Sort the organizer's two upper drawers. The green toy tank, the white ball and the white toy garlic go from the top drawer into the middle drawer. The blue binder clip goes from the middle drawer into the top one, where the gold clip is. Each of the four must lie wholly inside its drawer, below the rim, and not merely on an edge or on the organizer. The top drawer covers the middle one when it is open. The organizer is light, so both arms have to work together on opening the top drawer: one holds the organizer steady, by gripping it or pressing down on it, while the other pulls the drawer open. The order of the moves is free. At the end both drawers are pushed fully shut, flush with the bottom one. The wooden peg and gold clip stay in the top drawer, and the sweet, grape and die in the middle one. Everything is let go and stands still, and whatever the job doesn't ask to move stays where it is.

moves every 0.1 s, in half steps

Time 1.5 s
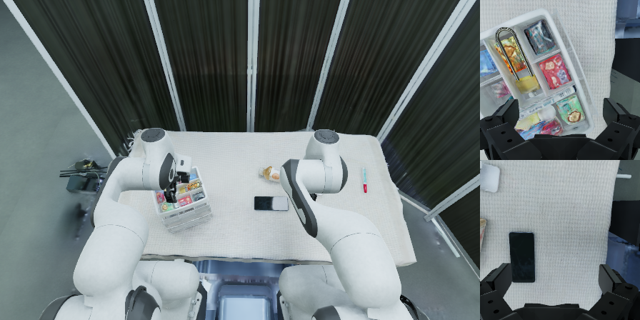C556 R558734370500600497499497400085e559648254 L435735374499600498499498400085e434648257

R478500505500490500460 L475504485502496492460
R457498512500480500460 L450506470503494484460
R437498517500470500460 L428510455505492476460
R443498517500474502460 L438510453505494480460
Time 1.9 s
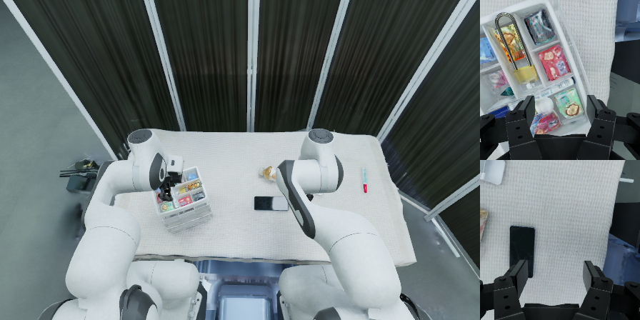C556 R555734371501600497505497400055e559648254 L430735373504600498502498400053e432648257

R439502519498472502475 L437512443507494478467
R435504523498470504485 L441512437507494476475
R427504526498466504494 L435512433507492474488
R439506523496474504500 L451510442507494478500
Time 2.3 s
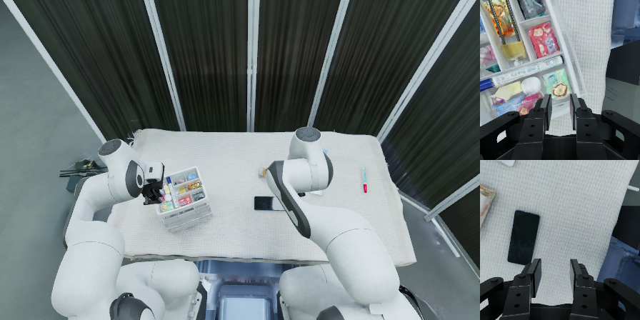C556 R546733373502600498521498402030e561647257 L417737367517599501507500400020e432651251

R435504523496472504500 L449510442507494478500
R433504523496470504500 L449512442507496476500
R423504526496466506500 L439514437507494472500
R437504521496474504500 L453512448505496478500
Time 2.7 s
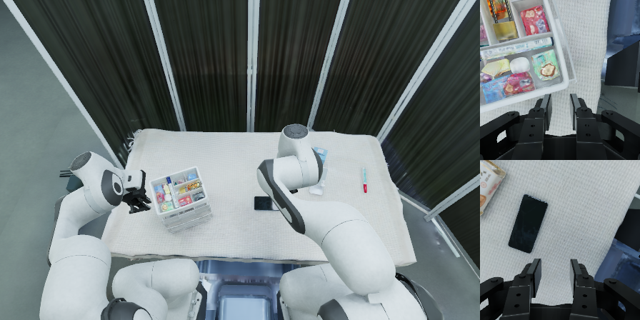C556 R538732375502600498535498406030e562645261 L407738360528596505512502401020e432653247

R433504521496472504500 L451512446505494478500
R431504523496470504500 L447510447505494478500
R421504526498466506500 L437510443505494474500
R409504528498460504500 L429520441506492468500
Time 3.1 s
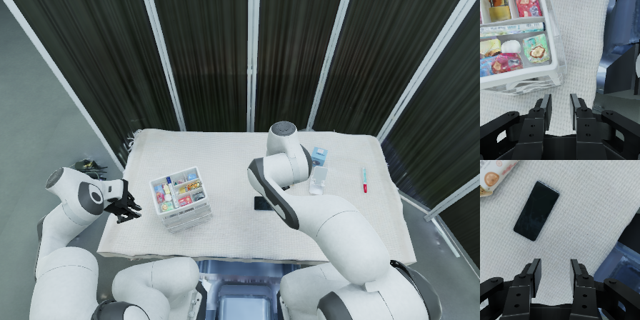C556 R530732377503600499546498411030e562644265 L400740355538592509516503401020e432654246

R399504529496456504500 L427530443506492466500
R413506526496462504500 L440532457503494472500
R409506528494462504500 L454552468500492468500
R407506531496460504500 L465568478500492464500
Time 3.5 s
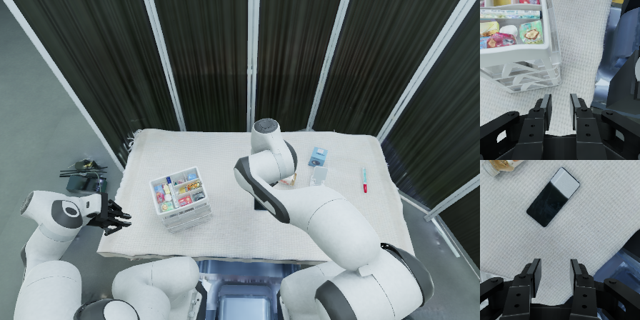C556 R517731381503600500564498423030e561642273 L391744347552583519524507403020e428654246

R419504526496464504500 L475564485498494468500
R417504524496464504500 L486578495498494468500
R417504524496464504500 L494586506498494468500
R419504524496464504500 L498592510501494470500
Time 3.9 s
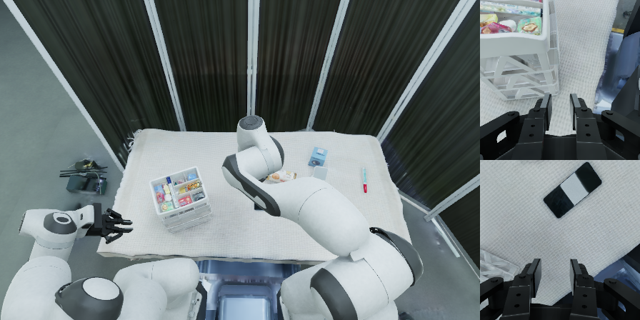C556 R508731383503600500576498434030e559641279 L390753346564573524529505405020e422651253

R417504526496464504500 L500602510501494470500
R415506526496462504500 L500606508499492472500
R415506526496462504500 L500596504497494476500
R437508521496474502500 L490582500493498486500
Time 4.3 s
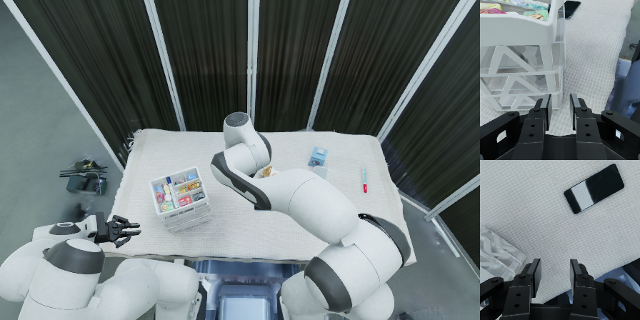C556 R496730386502600500587499450030e556640286 L393768348576557532537503407020e410646272

R429506524496470502500 L484552495492502496500e476486617
R421506526496464502500 L484524497492504502500e495492570
R427504524496466502500 L488502501
R417504526496462500500 L492496500
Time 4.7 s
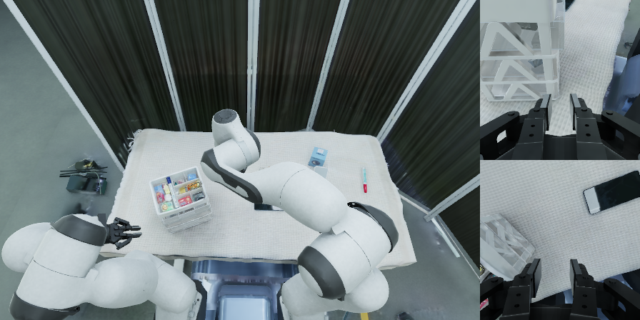C556 R486730389500600500593500464030e553640293 L391773348576558528535499406020e407645284

R411504528498458500500 L496496496
R425506526498464498500 L500496496
R421506528498462498500 L502496498
R417506530498458496500
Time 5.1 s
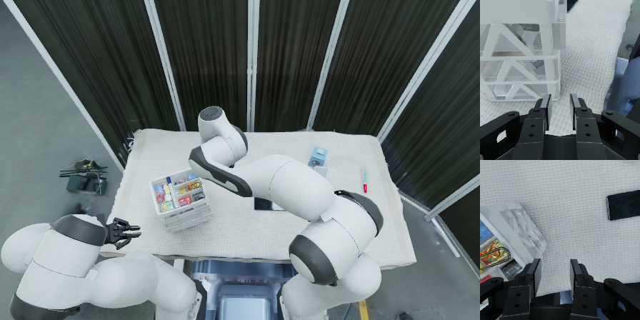C556 R475730391499600500598501479030e549641299 L391772348576557530536500407020e407645283

R429504527498464496500
R423504528498462496500
R419504528498458496500
R431504525498462496500
